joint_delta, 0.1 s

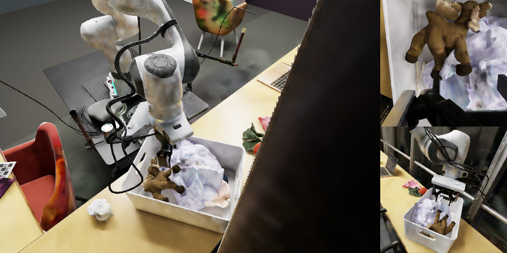R joints -3 19 -8 -111 3 130 -52, 605 -115 235, 0 0 -100, -64 77 0, 74. Camera 964 -311 827, -53 41 -74, 61 79 0

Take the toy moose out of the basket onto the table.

R499522502488505533497484
